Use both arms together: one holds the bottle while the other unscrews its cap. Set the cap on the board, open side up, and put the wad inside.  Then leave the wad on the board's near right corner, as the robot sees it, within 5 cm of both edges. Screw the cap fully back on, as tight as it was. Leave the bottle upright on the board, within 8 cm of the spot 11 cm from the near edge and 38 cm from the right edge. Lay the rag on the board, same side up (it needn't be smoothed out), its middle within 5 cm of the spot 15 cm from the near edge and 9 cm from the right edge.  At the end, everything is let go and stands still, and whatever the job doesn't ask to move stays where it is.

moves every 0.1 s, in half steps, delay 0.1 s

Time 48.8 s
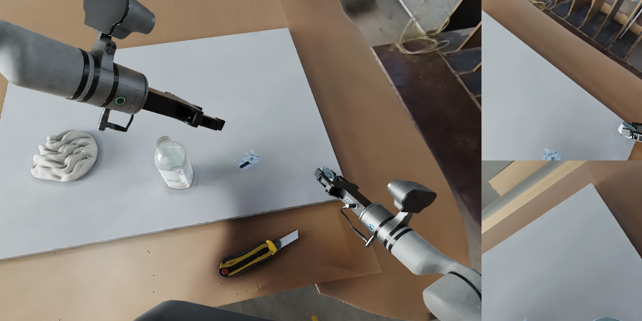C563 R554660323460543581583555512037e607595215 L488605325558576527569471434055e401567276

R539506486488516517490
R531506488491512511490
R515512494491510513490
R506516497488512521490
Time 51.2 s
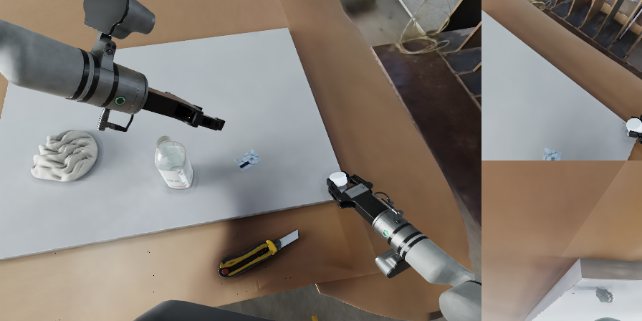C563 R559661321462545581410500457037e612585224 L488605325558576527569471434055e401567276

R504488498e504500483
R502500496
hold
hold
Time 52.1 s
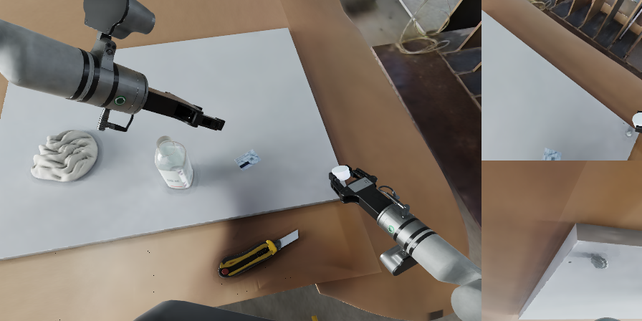C563 R557652321461544581410502456037e614583220 L488605325558576527569471434055e401567276

R426448508523478493490
R427454512522480498490
R437466509520482498490
R437466509520480496490
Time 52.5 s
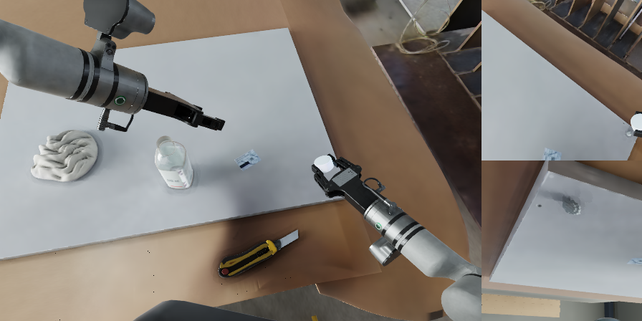C563 R544643323451533581417512445037e613583223 L488605325558576527569471434055e401567276

R435464509520480496490
R435462509520482496490
R434464507520482496490
R432464508520480496490
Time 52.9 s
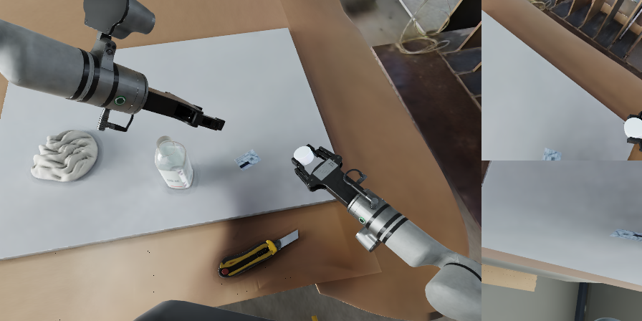C563 R532636324442524578425522437037e611584229 L488605325558576527569471434055e401567276

R437464509520480498490
R435464509520480498490
R432464508522480496490
R434462505522482496490
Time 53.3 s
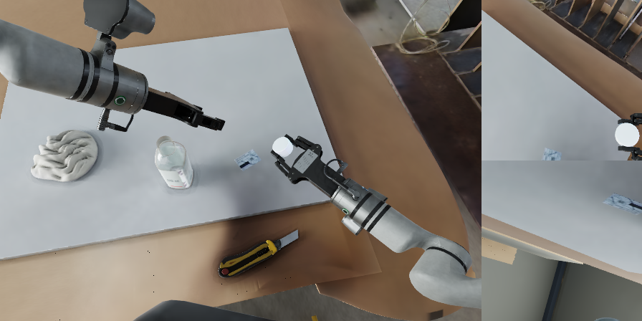C563 R518628326431514571436535431037e606584238 L488605325558576527569471434055e401567276

R434466505520482496490
R432466506520480496490
R434464505520480498490
R434462505520480498490
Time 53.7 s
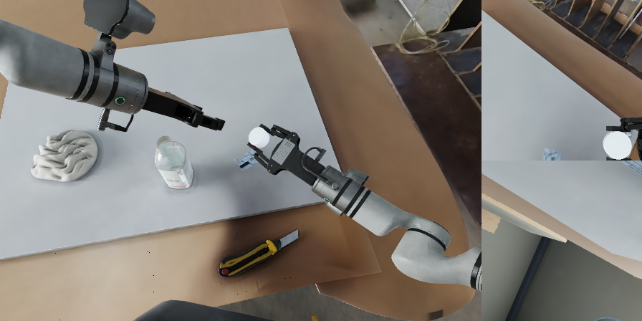C563 R508623328424508565445545430037e602583245 L488605325558576527569471434055e401567276

R430462506520480496490
R440468505518484496490
R454474499512488499490
R463476496508490499490
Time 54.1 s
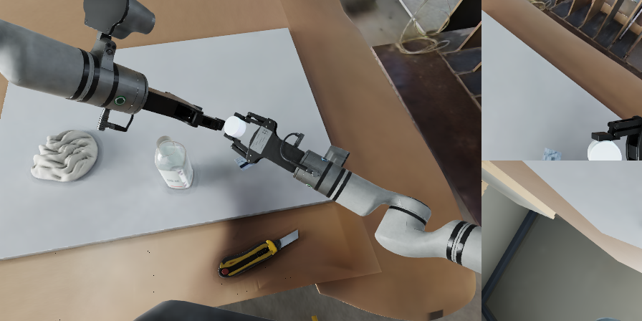C563 R496616329417502556454555430037e595582252 L488605325558576527569471434055e401567276

R467472494506494499490
R471474493e500500500
R477476491
R481478490
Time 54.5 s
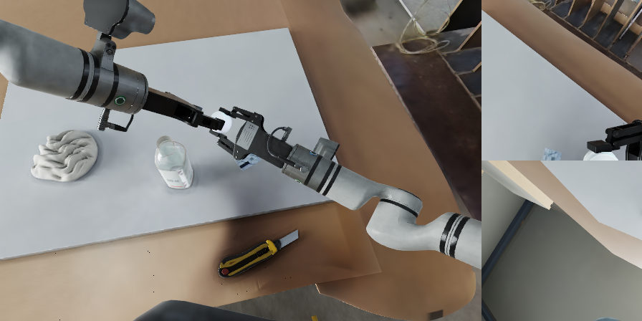C563 R490611328415501553457557430037e594581254 L488605325558576527569471434055e401567276

R483478492
R483476494
R492488497
hold
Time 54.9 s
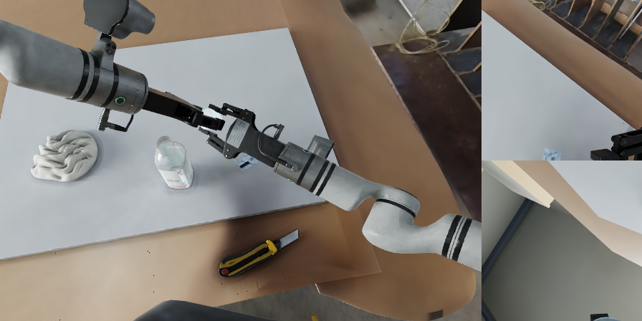C563 R486606326415501553457557430037e595581254 L488605325558576527569471434055e401567276

hold
hold
hold
L500500500500500500467
L500500500500500500467
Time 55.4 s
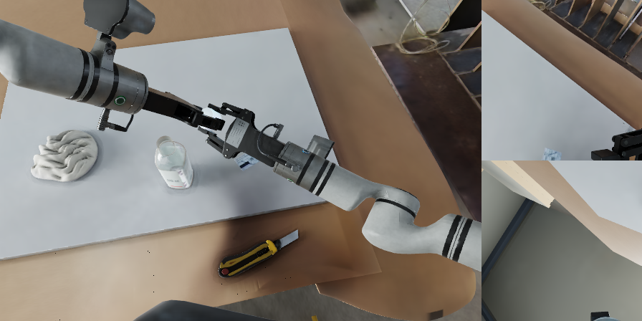C563 R486606326415501553457557430037e595581253 L488605325558576527569471434044e401567276

L500500500500500500478
L500500502500500500486
L500500502500500500486
L500502502500500500486
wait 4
R500500498502498500527
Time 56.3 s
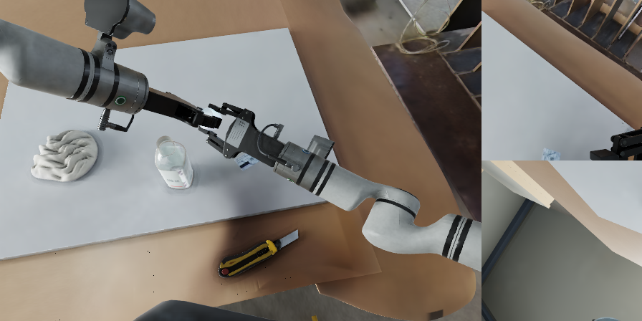C563 R486606326415501553457557430037e595581253 L488605325559576527569470434037e401567276

R500498498502498500527
R498496500502500500521
R496494498 L502498496
L502498496
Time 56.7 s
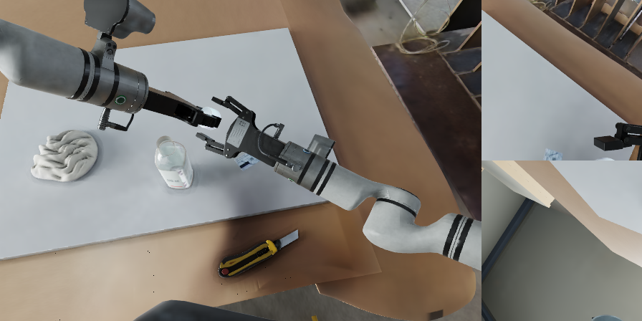C563 R486606326415501553457558431062e595581254 L488606325558576527569471434037e401567276

hold
hold
R514516502
R531530505
R547542503503500494500
